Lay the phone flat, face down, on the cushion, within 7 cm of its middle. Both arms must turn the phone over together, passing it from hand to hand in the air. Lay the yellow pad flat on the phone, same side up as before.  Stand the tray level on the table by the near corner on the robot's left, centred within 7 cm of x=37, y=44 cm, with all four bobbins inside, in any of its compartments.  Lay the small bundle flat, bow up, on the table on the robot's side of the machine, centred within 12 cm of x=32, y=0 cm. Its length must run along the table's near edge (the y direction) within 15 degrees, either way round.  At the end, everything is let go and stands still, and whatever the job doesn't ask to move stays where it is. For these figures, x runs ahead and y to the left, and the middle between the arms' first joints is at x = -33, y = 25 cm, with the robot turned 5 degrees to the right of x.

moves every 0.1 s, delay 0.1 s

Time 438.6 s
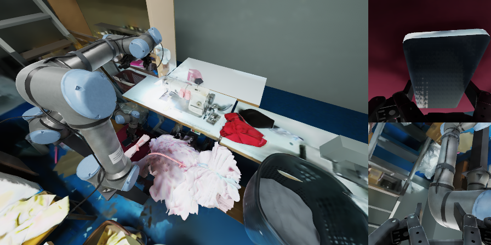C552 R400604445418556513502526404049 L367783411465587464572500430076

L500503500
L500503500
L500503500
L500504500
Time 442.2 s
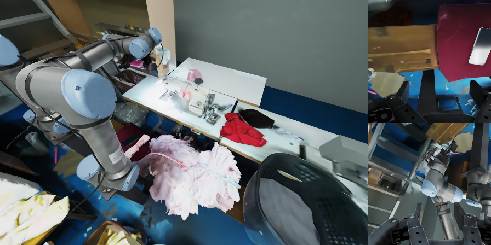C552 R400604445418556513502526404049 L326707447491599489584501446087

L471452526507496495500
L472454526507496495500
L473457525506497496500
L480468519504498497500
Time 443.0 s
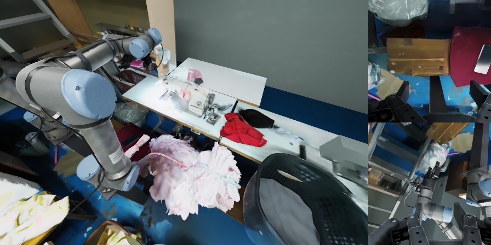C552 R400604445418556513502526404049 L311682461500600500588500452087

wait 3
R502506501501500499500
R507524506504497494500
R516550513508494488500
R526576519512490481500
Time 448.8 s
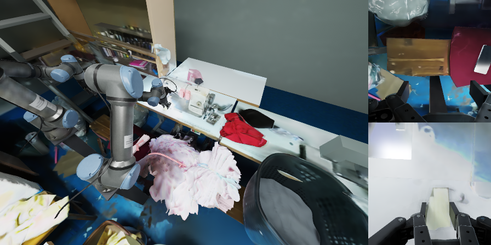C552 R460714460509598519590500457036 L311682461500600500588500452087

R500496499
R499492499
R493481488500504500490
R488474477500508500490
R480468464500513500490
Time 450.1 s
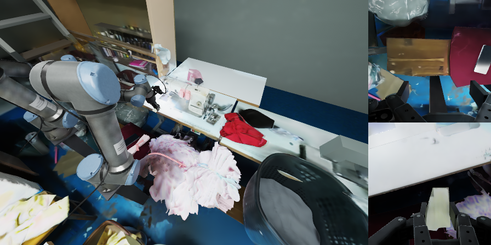C552 R446692433514598516572501431036 L311682461500600500588500452087

hold
hold
R494507503
R477525510
R451551518499500501490
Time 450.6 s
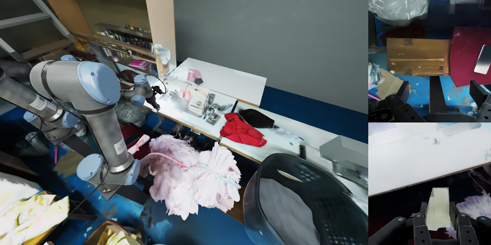C552 R445693434514598516572501431036 L311682461500600500588500452087

R426576520
R408595514
R396608501
R393613484499500500490
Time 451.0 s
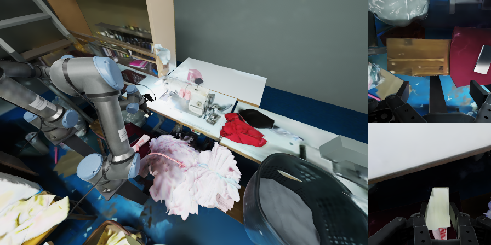C552 R418721440513598515572501431036 L311682461500600500588500452087

R432573483
R439569473
R439571463
R426591445
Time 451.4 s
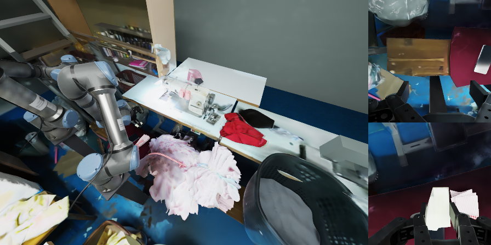C552 R385756431513598515572501431036 L311682461500600500588500452087

R446573446500500499490
R464554454
R480532469
R493514486
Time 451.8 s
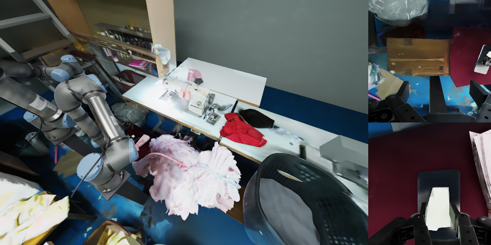C552 R369778414514598515572500431036 L311682461500600500588500452087

R499504496
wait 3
R500501500
R500502500
R500503500
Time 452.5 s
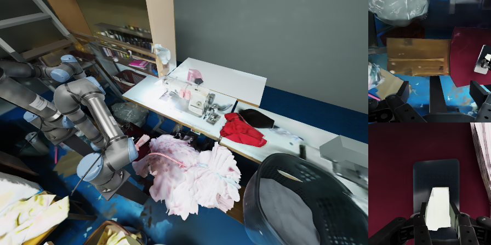C552 R369779413514598515572500431036 L311682461500600500588500452087

R500503500
R500503500
R500503500
R500503500
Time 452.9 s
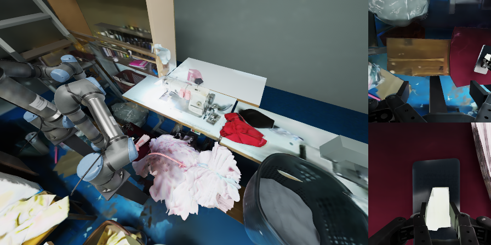C552 R369780413514598515572500431036 L311682461500600500588500452087

R500500500
R500500500
R500499500
hold
R500499500500500500517
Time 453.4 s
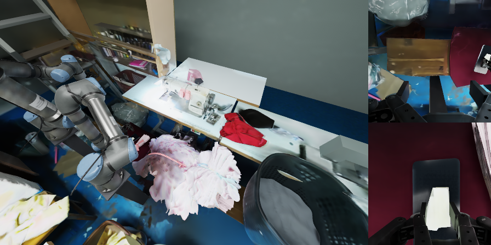C552 R369780413514598515572500431036 L311682461500600500588500452087

R500499500500500500517
R500499500500500500517
R500499500500500500510
R500486500500500500504
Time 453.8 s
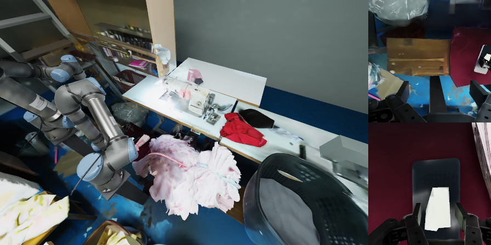C552 R369780413514598515572500431053 L311682461500600500588500452087

R500474500
R499457500500500500514
R499451500500500500510
R499465500500500500509
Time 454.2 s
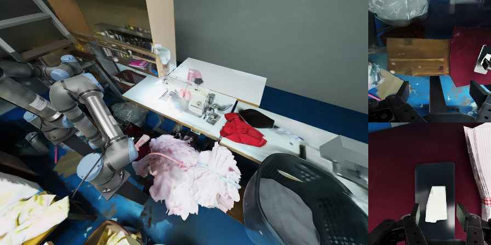C552 R369767413514598515572500431067 L311682461500600500588500452087

R499486500
R500501500
hold
R506503498499499501500
R521510491496496502500
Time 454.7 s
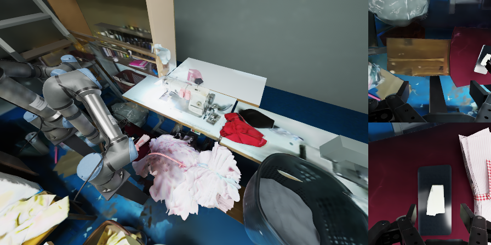C552 R369763413514598515572500431066 L311682461500600500588500452087

R540517482492493504500
R552522473489490506500
R552522469489489508500
R544518469491490509500
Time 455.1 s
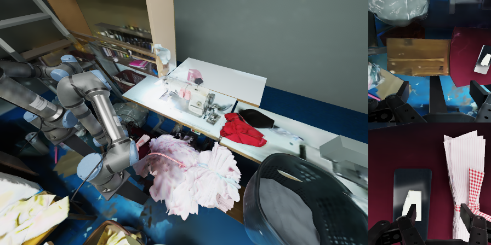C552 R383769407507600506578498438066 L311682461500600500588500452087

R529512478495494506500
R513505489498498503500
R503502497
hold
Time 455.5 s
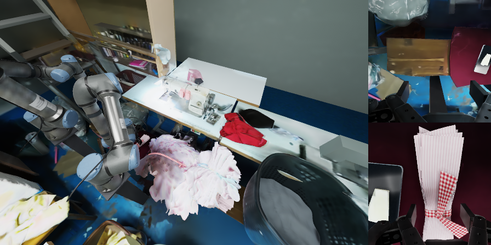C552 R392773400500600500583500444066 L311682461500600500588500452087

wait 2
R500504499
R501507499500499500500
R501509499
R500509500
